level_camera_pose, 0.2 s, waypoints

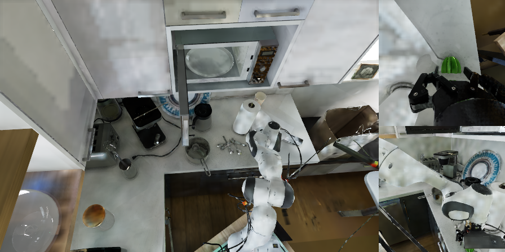R 501 1410 677, 0 100 -1, -30 -1 -95, 81. Camera 1439, 0 85 53, 100 0 0
R625852419500600499470499405081

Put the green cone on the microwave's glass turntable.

R626853421500600499470499405081
